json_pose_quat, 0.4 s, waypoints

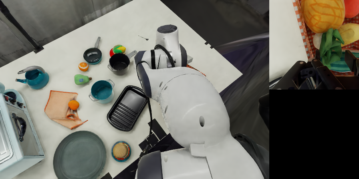R 406 -418 107, -28 3 -96, -96 4 28, 49. Camera 297 -62 858, 27 -28 -92, -71 -71 1
{"arm": {"position": [0.406, -0.418, 0.107], "rotation": [0.093, 0.683, -0.716, -0.107], "gripper": 0.049}}

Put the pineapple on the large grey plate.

{"arm": {"position": [0.401, -0.416, 0.090], "rotation": [0.090, 0.685, -0.717, -0.095], "gripper": 0.048}}
